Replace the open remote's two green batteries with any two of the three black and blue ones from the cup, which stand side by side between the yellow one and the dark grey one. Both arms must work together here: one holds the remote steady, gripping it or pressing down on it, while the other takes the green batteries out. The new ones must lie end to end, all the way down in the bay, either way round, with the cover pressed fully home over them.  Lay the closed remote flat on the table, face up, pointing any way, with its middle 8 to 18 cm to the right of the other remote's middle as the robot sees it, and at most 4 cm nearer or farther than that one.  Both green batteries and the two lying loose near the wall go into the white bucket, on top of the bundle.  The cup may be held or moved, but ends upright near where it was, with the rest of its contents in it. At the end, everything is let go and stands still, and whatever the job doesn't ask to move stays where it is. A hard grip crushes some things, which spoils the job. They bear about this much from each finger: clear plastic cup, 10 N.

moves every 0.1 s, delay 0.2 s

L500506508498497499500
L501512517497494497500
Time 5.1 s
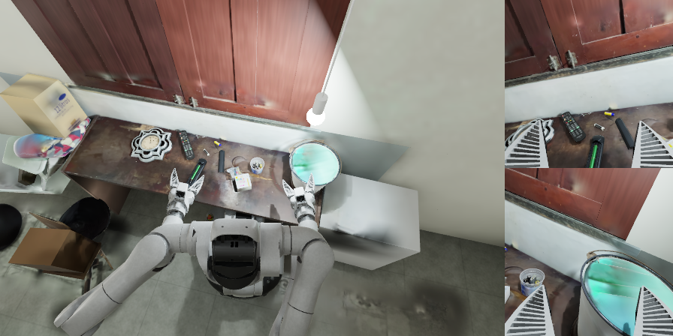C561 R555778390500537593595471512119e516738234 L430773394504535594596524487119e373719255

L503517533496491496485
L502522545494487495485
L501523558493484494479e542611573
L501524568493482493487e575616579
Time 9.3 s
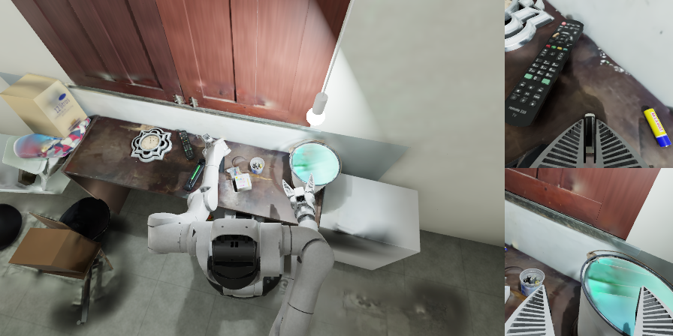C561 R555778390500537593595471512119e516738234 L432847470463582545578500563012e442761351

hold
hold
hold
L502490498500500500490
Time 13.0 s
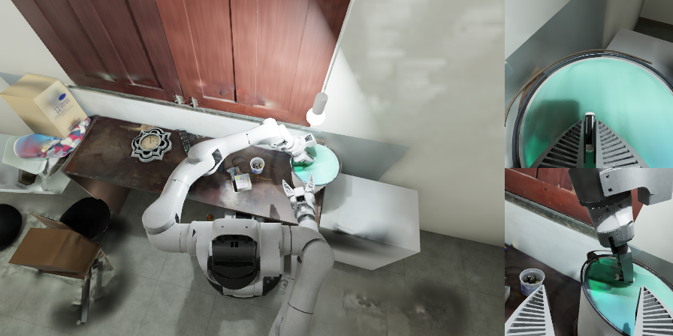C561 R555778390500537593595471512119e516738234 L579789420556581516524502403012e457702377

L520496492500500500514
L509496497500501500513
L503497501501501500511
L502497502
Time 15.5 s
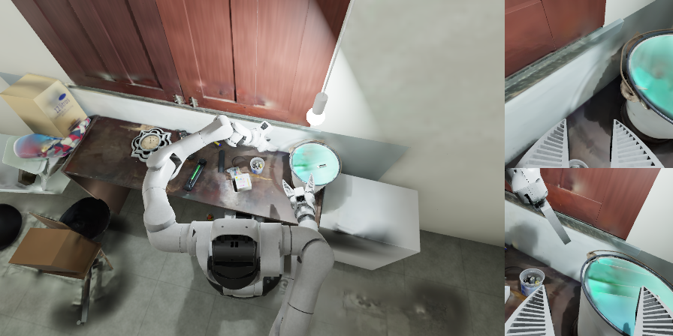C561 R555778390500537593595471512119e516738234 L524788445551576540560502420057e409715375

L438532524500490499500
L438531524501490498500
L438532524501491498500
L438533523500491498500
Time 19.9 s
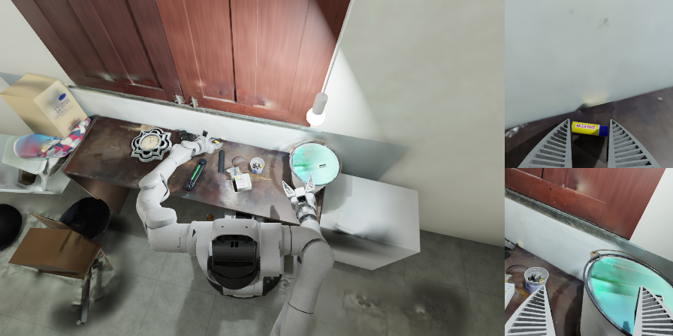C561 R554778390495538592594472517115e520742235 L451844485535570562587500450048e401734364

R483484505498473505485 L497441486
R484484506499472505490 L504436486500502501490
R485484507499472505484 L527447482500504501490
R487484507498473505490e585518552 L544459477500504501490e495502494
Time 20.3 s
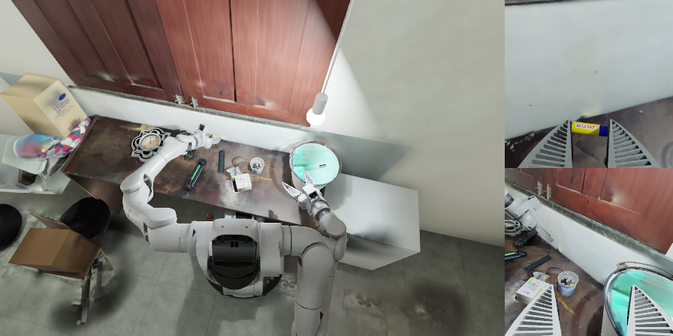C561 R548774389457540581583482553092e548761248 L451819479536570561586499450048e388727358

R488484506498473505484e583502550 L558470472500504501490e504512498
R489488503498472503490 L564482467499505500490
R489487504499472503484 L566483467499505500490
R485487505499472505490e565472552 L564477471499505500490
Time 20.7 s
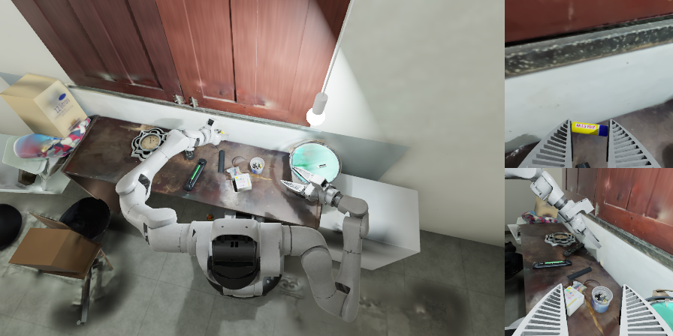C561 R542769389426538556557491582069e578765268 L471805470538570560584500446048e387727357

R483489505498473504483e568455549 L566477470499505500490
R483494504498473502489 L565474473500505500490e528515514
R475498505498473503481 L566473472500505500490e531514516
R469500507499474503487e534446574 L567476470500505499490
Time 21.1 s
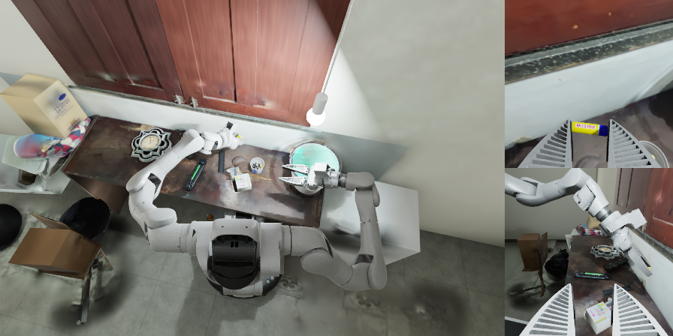C561 R532765389407531520521499598046e600755288 L495795459541571558581500442047e395731362

R463507512501484500486e512476556 L566474471500506499490
R455512515503492500493e494502540 L565475471500506500490
R449515516504501500493 L566475472501505500490
R447522510503507499500 L566475473500505500490e542486520
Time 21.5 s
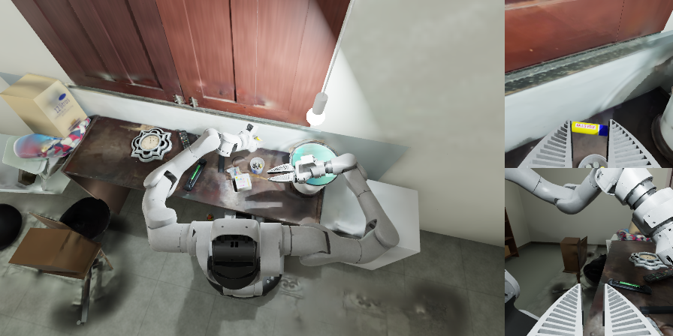C561 R518771389404528497498504600026e609745305 L517787449545571555578499437047e407733367

R447530501500508499495 L568483474500505500490e544481519
R447535497498508499500 L568485482502503499490
R447535499498509499495 L570498481501503499490
R447533499499509499500 L570508483500503499490
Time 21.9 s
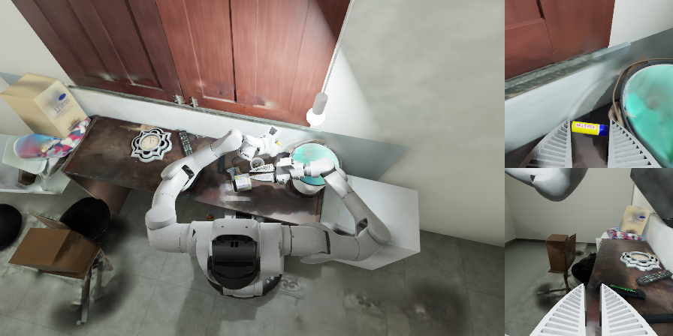C561 R497781394405529507507500600018e604751307 L543781438547571552574500432047e425730374

R447533499499509499495 L566512483500504499490
R447532500499509500500 L562512484500503499490
R446531501499509500500e463532489 L548509488500502500490
R445530502499509499500e458531489 L536505491
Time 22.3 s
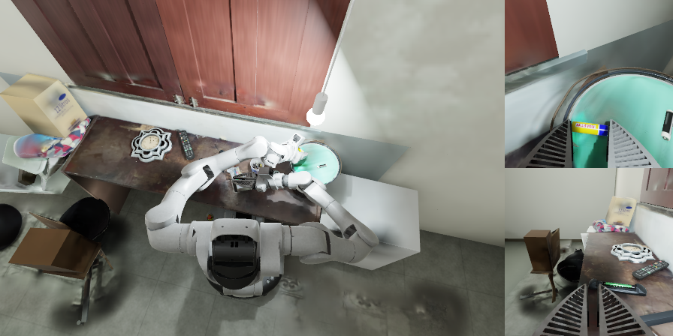C561 R474798395407532521522501597011e594762303 L571787430550571550571500429047e446727374

R444531501499509500500 L518501497
R445531502499510500500 L507499498
R447531507499510499495
R447529511499510499495
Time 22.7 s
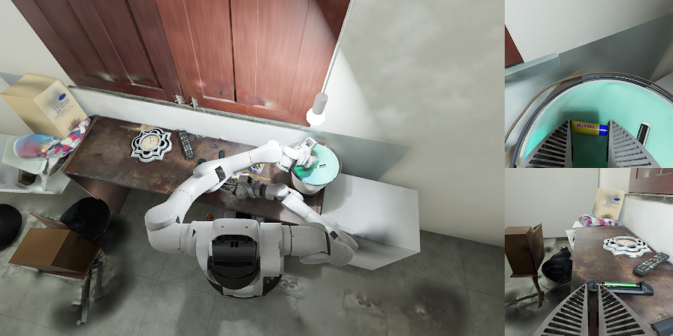C561 R455810397411533531534501594011e580772300 L580788427550571549570500428047e455725373

R447527519500511499495
R448526523500511499500e438512501
R451523528500511499500e437507505
R451520529499511500500 Le497495503
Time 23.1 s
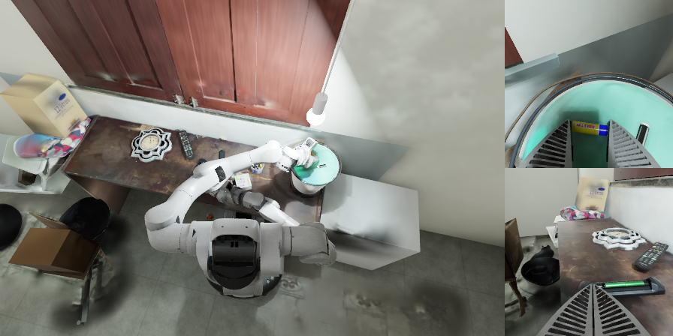C561 R433825404419536546549500587000e558779300 L580788427551571549570500428047e455725373

R461512525500508500500 Le497494503
R470507519500505500500 L499499502
R484502511 L500500500500501500514
R492497504 L500501499500501500513
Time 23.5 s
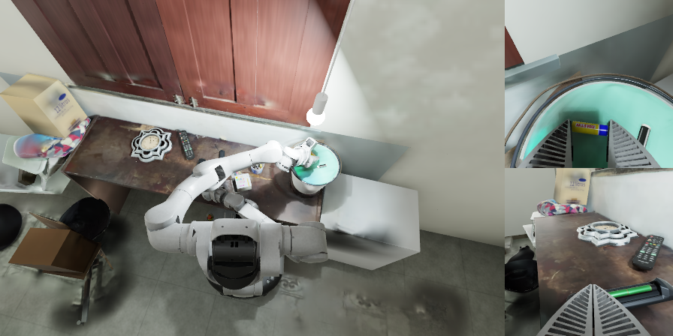C561 R419833413426538555560501580000e540780303 L580788428550571550570500429047e455724373

R498497502 L500501499500501500510
R499498501
hold
hold
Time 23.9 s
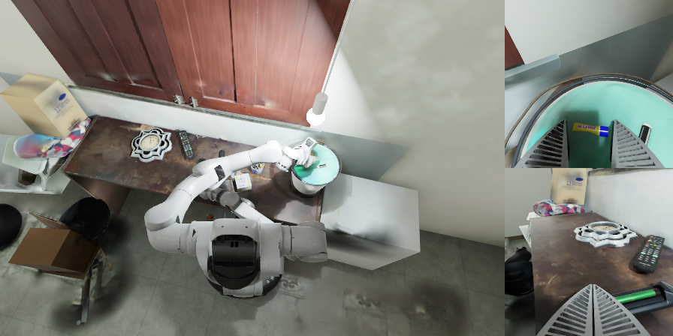C561 R418833414426538555560501580000e536779304 L580788428551571549569501428058e455723374

hold
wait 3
L493492500498499501474
L486484500497498501474
L464482499496497503480
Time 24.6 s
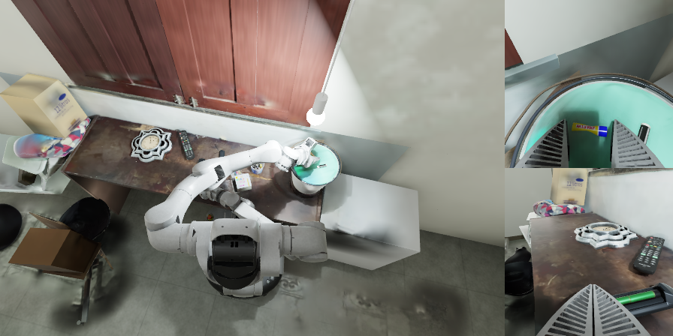C561 R417832414426538555560501580000e536779304 L580787427551571548570499428044e453722375

L447487495495496505495
L434493495494495506500
L422482510496492505500e444415516
L421480518497491505500e446436505
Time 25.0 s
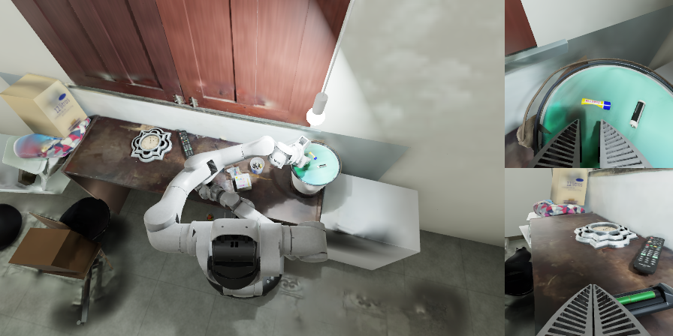C561 R417832414426538555560501580000e536779304 L563786420545579541571495430023e442713378

L426487514497493504500
L428503510496494505500
L427515508494494505500e457484491
L428520509493495505500e461486489
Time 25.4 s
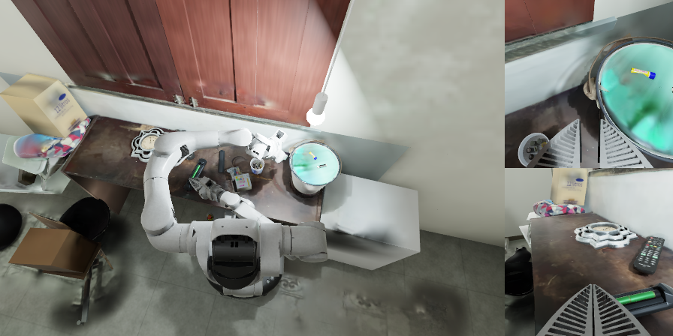C561 R417832414426538555560501580000e536779304 L534782424536585540578496438023e423694380

L431518513494495505500
R499502500 L431521511494495505500
R498504501 L430524509493495505500
R495512504 L429525509493495505500
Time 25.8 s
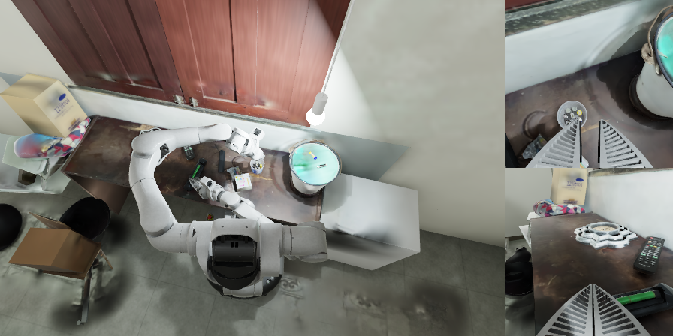C561 R417832414426538555560501580000e536779305 L510790427528590534582496443023e409691377

R491519506 L429525509493495505500e477494488
R492519505 L429525510494494505500e481494489
R494516504 L430520513495494505500
R498512502 L430521512494495505500
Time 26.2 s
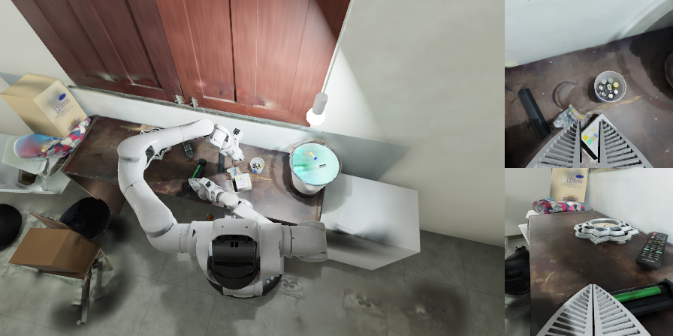C561 R415839416426538555560501580000e532778307 L480801430520595525587495450023e398690372

R501509500 L429524509493495506500
R502505499 L429525507493495506500
R501504499 L430526507493495505500
R501504499 L431529506493495505500
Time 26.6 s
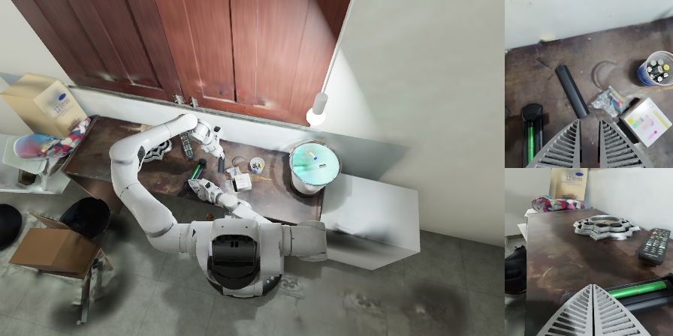C561 R414842417425537556560501580000e530777309 L453810435512598518590497457023e394691369

R501504499 L432531504492495505500
R502504499 L448540501493497504500
R502504499 L464548499495498503500
R502503499 L484544496497499502500
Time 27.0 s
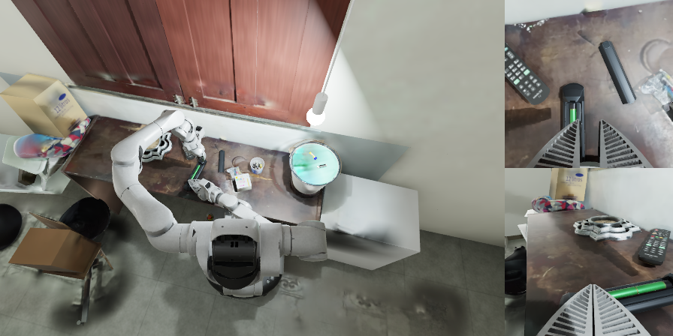C561 R414842417425537556560501580000e530777309 L430820439506599512592499462023e395694370

R501503499 L495535498
R501503499 L500519499
R501503499 L499508499
R501503499 L498502500
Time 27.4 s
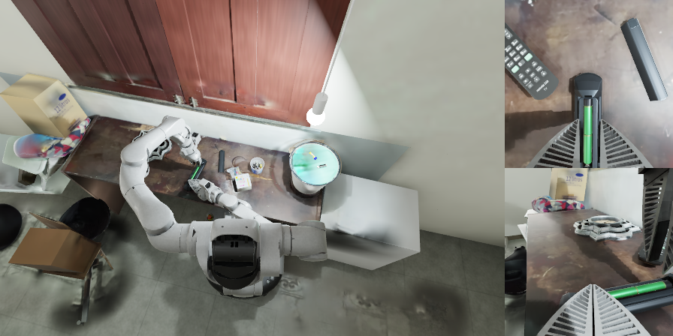C561 R414842417425537556560501580000e530777309 L424835438504600508593500463023e399701373

R501503499 L498502500
R501502499 L498502500
R501502499 L498501500
R501503499 L498501501
R501503499
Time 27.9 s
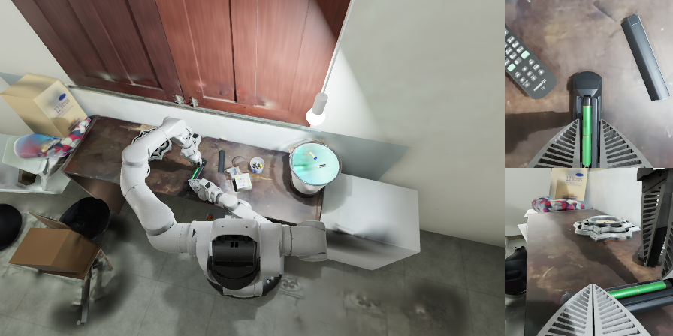C561 R414842417425537556560501580000e530777309 L424836438504600508593500463023e399701373

R501502499
R501502499
R501502499
R501503499
R501503499
R501501500500501500505 L500509502501500499500
R500500500 L500518503
L499521501
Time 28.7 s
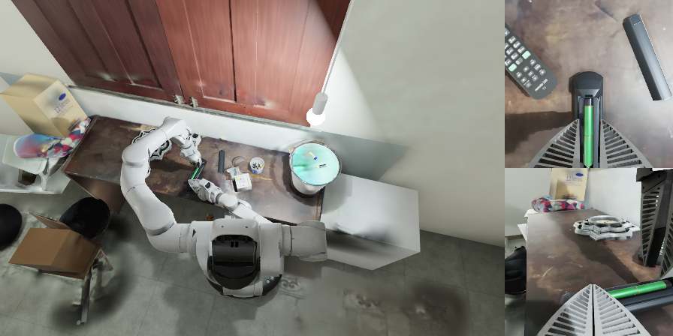C561 R414842417425537556560501580000e530777309 L424837439504600509593500463023e400702373

L500518500
L501512500501500500495
L501507499501500500495
L500504499500500500492
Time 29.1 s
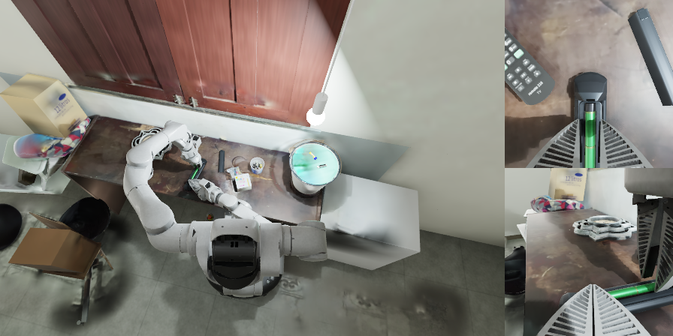C561 R414842417426537556560500580000e530777309 L424843440504599510593500463021e402705374

L500502499500500500495
L500503500
L500503499
L499502499500500500495
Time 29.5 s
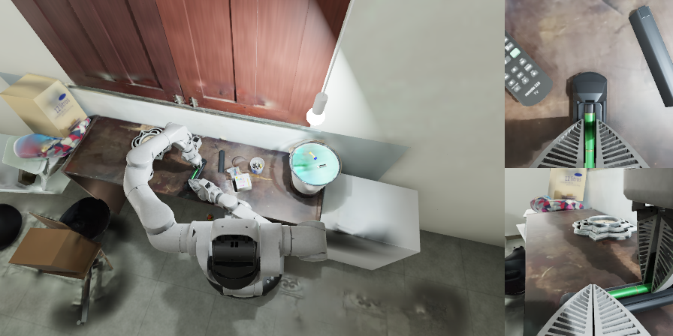C561 R414842417426537556561500580000e530777309 L424845440504599510593500463013e401706373

L500501499500500500495
L500501499500500500494e503497502
L500501499500500500495e504497502
L500501500500500500495
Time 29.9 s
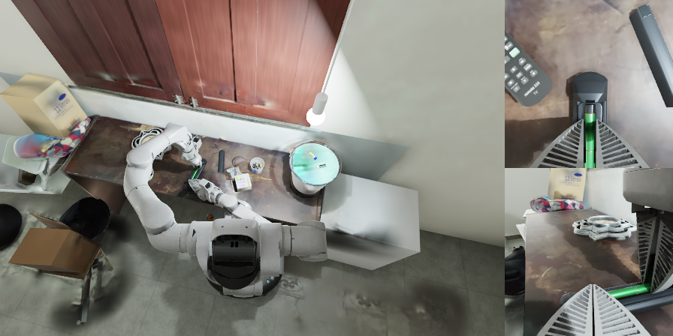C561 R414842417426537556561500580000e530777308 L424845440504599510593500463012e402706374

L500501499499500500505
hold
hold
hold
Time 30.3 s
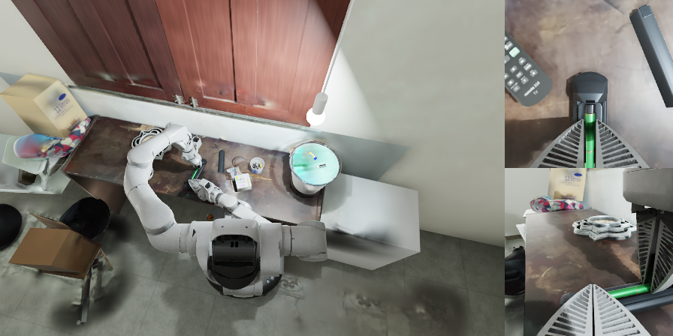C561 R414842417426537556561500579000e530777308 L424845440504599510593500464012e402705374

hold
R500501499500499500490 L500501499500500500490
R501503499
R501502499 L500495499
R501502499 L500489499
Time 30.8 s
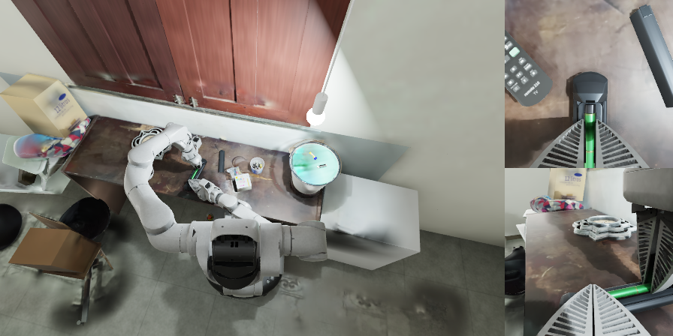C561 R414842417426537556561500580000e530777308 L424845440504599510593500464012e402705374

R501502499 L503473498
R501502500 L507461497501501500492
R501502500 L530458496503503498492
R501502500 L551461494504504497492
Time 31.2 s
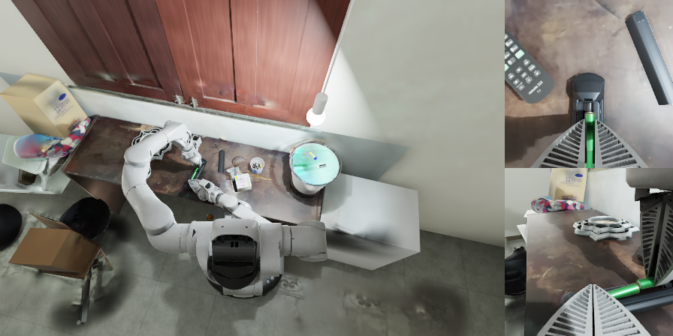C561 R414842416426537556560500580000e530777308 L425837439504599510593500463009e400701373

R501502500 L563464492505506497492
R501502500 L565465493506506496492
R501502500 L567465493506506496492
R501502500 L566465494506506496492
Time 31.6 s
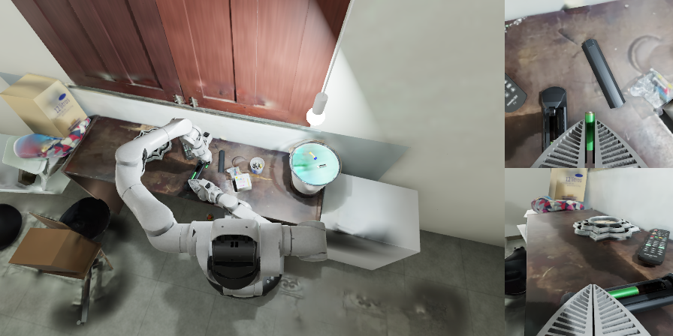C561 R414842416426537556560500580000e530777308 L445824436509598515591499458009e396696371

R501501500 L569464494506506496492e509499505
R500500500 L568465493506506496492e512499507
L567471487505506496492
L568468489505506496492
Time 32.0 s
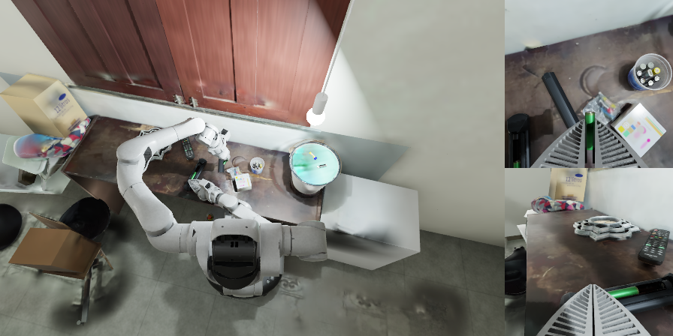C561 R414842416426537556560500580000e530777308 L474809433516596524587498450009e400693373

L570464492506506496492
L570465492506506497492
L569465491506506497492e536479510
L570465491506506496492e539476508
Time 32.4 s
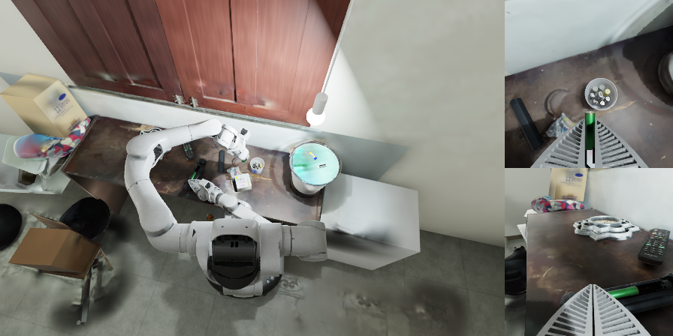C561 R414842416426537556560500580000e530777308 L497798429522593528583497444009e408691376

L569464491506506496492
L569466489506506496492
L571477485506506497492
L571488479505506497492
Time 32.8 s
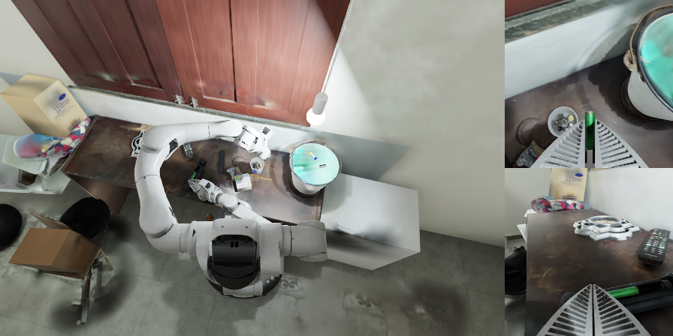C561 R414842416426537556560500580000e530777308 L528783425530589535578498437009e425684379

L570501473505506497492e551498499
L569511469505505497492e553502496
L565514469504505497492
L561515469504505497492
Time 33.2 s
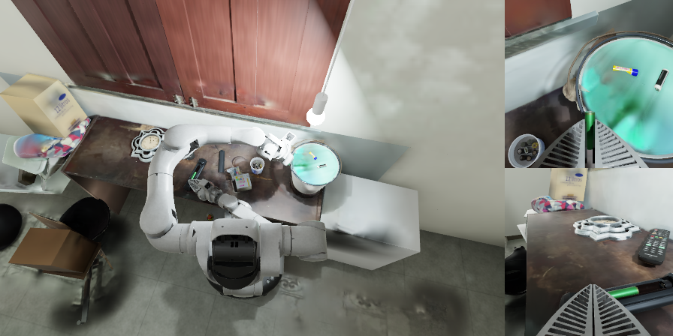C561 R414842416426537556560500580000e530777308 L555783416536585538573499432009e444684379

L546515475502504498492
L533511480501503499492e532498488
L516505491501501500516e519493492
L506500495500500500516
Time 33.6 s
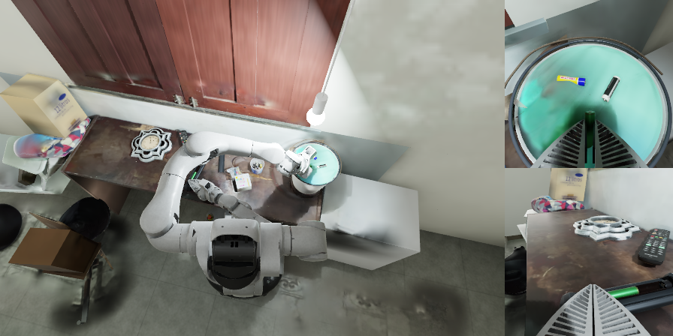C561 R414842416426537556560500580000e530777308 L574788407541582540570500428009e458687376

L500502496499500500514
hold
hold
L499501499
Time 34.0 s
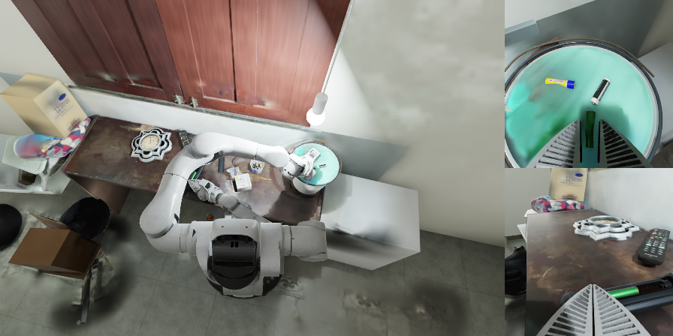C561 R414842416426537556560500580000e530777308 L576788406542582540569500428023e461685374

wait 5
L493492501499499501500
L486484503498498502500
L467481513497497503500
L451484521496496504500e468470503
L438487528495495504500e461469502
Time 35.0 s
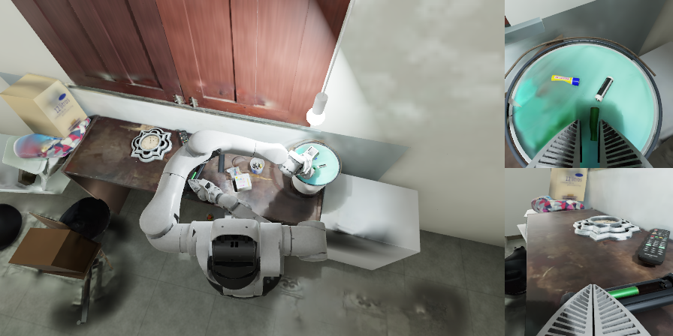C561 R414842416426537556560500580000e530777308 L569784406539584537571498430023e456682375

L434486531495495504500
L430494527495494504500
L429501522494494505500
L429510515494495505500
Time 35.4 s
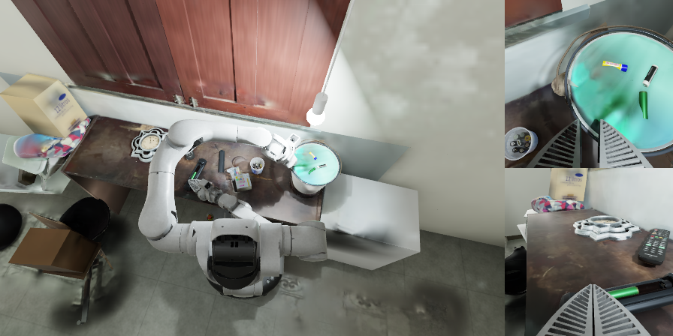C561 R414842416426537556560500580000e530777308 L548781415532589533576497435023e444674376

L430515511494495504500
L430520507494495504500e462495495
L430521506494495504500e464496493
L432519506495495504500
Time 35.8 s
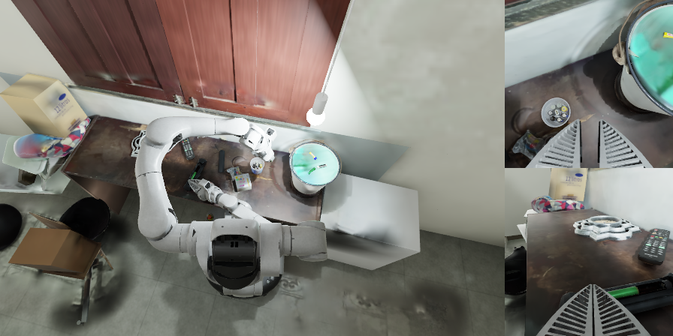C561 R414842416426537556560500580000e530777308 L516788421523594526581497441023e425673376

L432520506495495504500
L431522505495496504500
L431522504494496504500
L430523503494495504500
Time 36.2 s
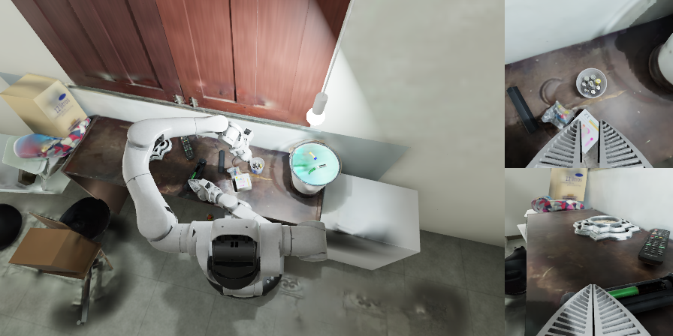C561 R414842416426537556560500580000e530777308 L490796423516597520585497447023e412674374

L430523505494495504500
L430524504494495504500
L429525504494494504500e476521493
L429525503494494504500e479522493
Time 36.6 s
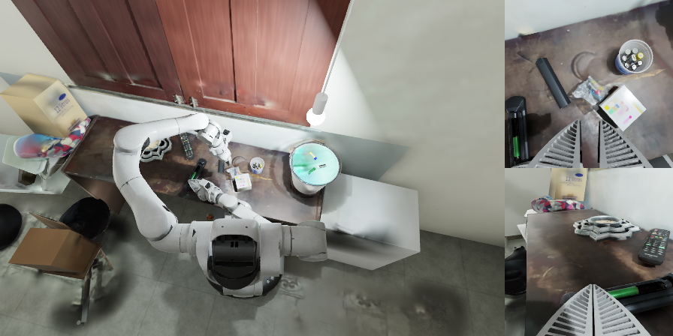C561 R414842416426537556560500580000e530777308 L463806425510599513588497453023e402678371

L428527500493495505500
L430528500493495505500
L432529500494495504500
L447540499495496503500
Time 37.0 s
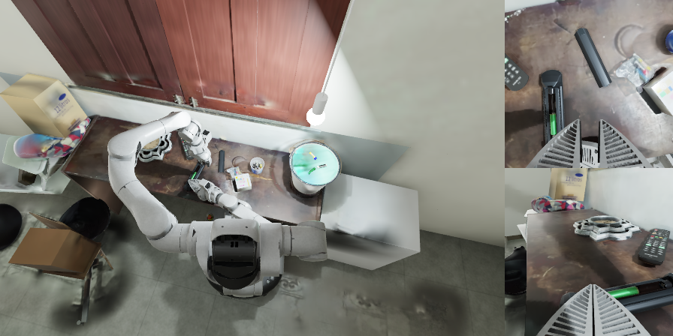C561 R414842416426537556560500580000e530777308 L435815427504600506591499459023e396685370

L462548498496497503500
L483543497497499501500
L495534499
L499518500
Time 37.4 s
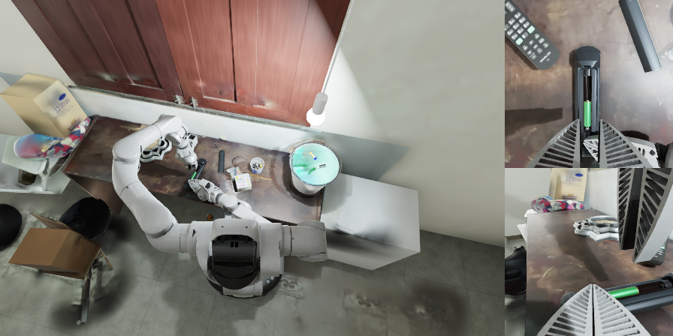C561 R414842416426537556560500580000e530777308 L419831427501600500593499463023e397692371

L498507500
L498502501
L498501501
L498501501
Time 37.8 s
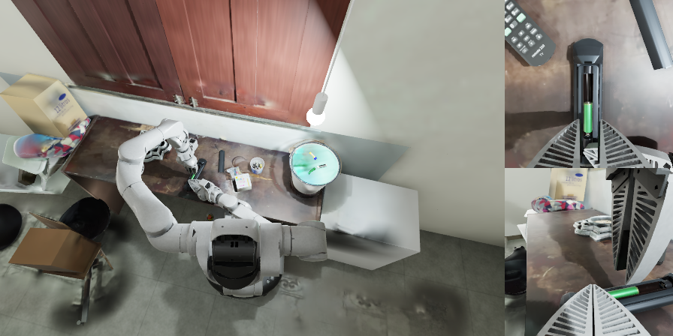C561 R414842416426537556560500580000e530777308 L420836427501600500593499463023e399696373

L498501501
L498501501
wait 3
R501500500500500500505 L499509501
L499518501
L501521499
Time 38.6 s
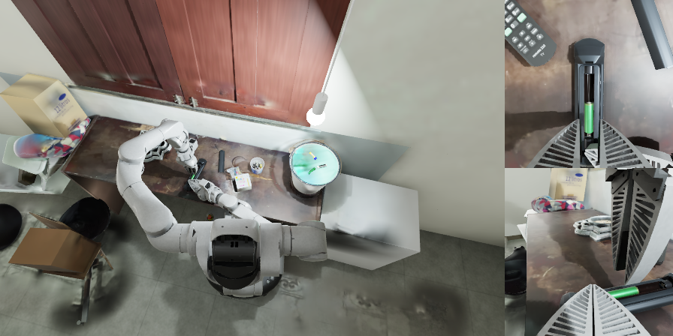C561 R414842416426537556560500580000e530777308 L419836427501600500593500463023e399697373

L501518499
L501512499500500500495
L501507498500499500495
L501504499500499500492
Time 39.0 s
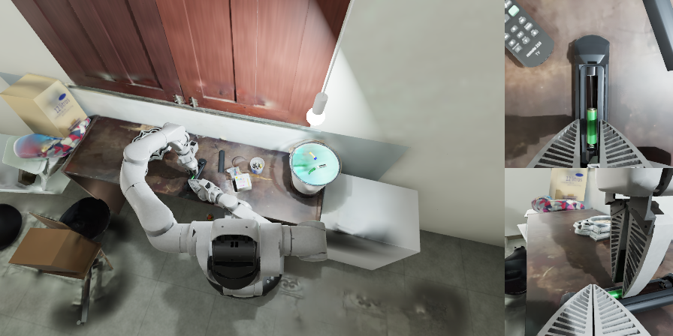C561 R414842416426537556560500580000e530777308 L419844428500600500593500463022e402701374

L502503499
L501502499
L500503500
L500502500500500500495e505498503
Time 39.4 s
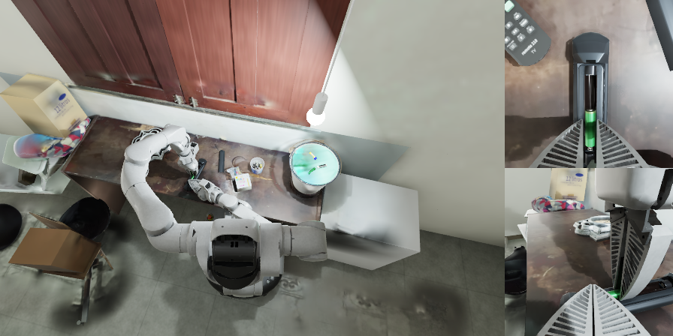C561 R414842416426537556560500580000e530777308 L419845428500600500593500464014e402701374

L500501500500500500495e505497502
L500500501500500500495
L500501500500500500505
hold
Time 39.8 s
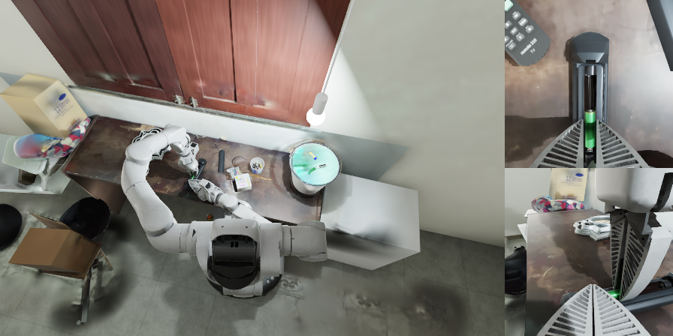C561 R414842416426537556560500580000e530777308 L419845428500600500593500464013e403701375

hold
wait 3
R500501500500500500490 L499500500500500500490
R500503500
R500502500 L499496500
